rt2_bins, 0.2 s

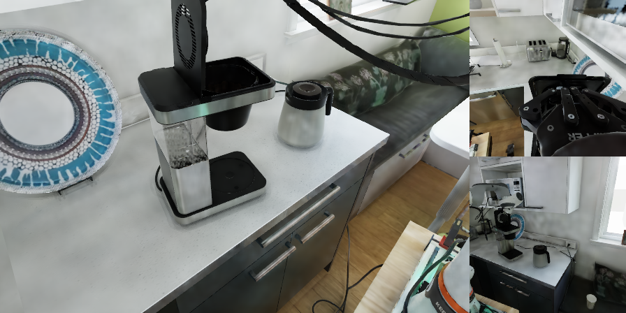R 579 127 683, 28 87 -42, 95 -30 1, 1. Camera 127 490 810, 54 -54 -64, -71 -70 0

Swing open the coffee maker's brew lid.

0 131 137 127 128 128 128 254
